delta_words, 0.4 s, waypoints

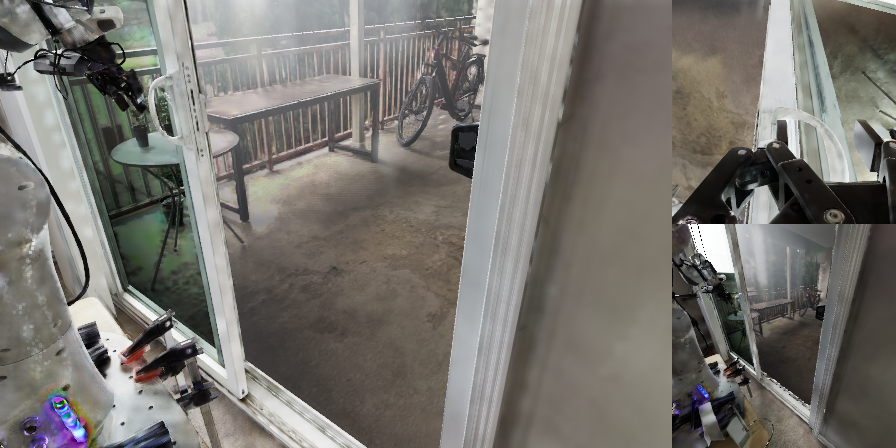R -473 215 1025, 20 91 37, -88 0 47, 55. Camera 508, -1 46 89, 100 3 0

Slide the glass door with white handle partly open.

R left 24 down 8 away 40 tipnear 1 cw 1 tipleft 1 open 1
